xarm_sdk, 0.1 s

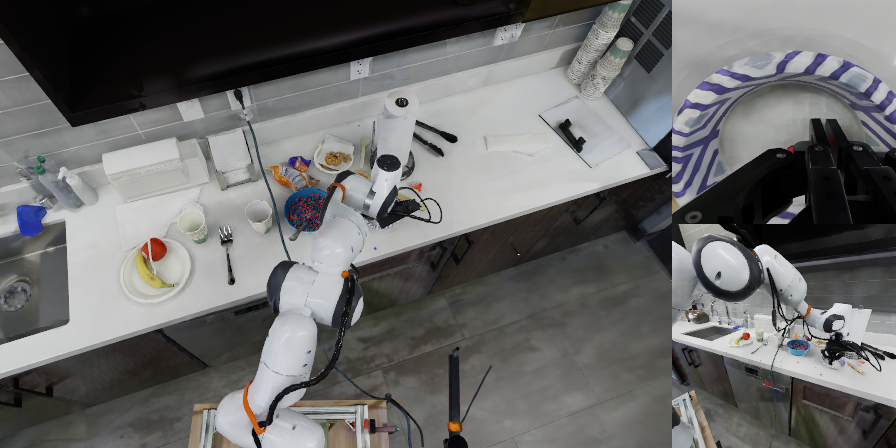R 676 -306 26, 4 -1 -100, -46 88 -3, 7. Camera -52 -147 1360, 47 -1 -88, -1 -100 0
arm.set_servo_cartesian([676.2, -306.0, 26.4, -178.3, 1.4, -152.2])
arm.set_gripper_position(63)

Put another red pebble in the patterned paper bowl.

arm.set_servo_cartesian([680.9, -313.3, 26.1, -178.5, 1.3, -151.4])
arm.set_gripper_position(4)
